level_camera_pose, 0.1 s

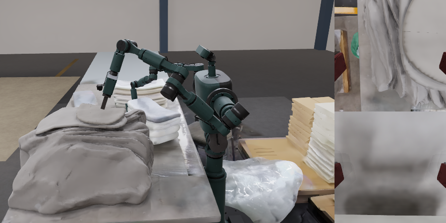R -238 939 2392, 11 99 -12, 86 -3 51, 85. L -291 475 1417, -34 94 -3, -8 0 100, 85. Camera 971, 0 34 94, 100 0 0
R440735848511599488586497551085 L427619604466594497492500600085

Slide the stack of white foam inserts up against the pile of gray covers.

R442735845511599488586497550086 L431619603467594496489500599086
